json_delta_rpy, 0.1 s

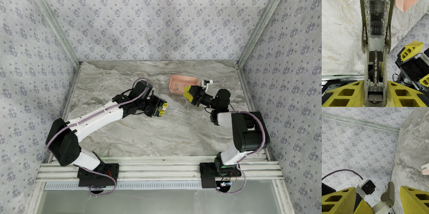R 344 -137 214, 45 89 2, 18 -7 -98, 50. L 255 -27 203, 23 -72 -66, 65 -39 65, 22. Camera -172 -6 948, 50 0 -86, -1 -100 0

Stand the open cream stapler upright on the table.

{"right": {"position": {"x": 0.4, "y": -1.2, "z": -5.3}, "rotation": {"roll": -0.9, "pitch": -1.9, "yaw": 0.7}}, "left": {"position": {"x": -1.0, "y": -1.0, "z": -9.7}, "rotation": {"roll": 2.6, "pitch": 2.8, "yaw": 0.5}, "grip": 0.12}}
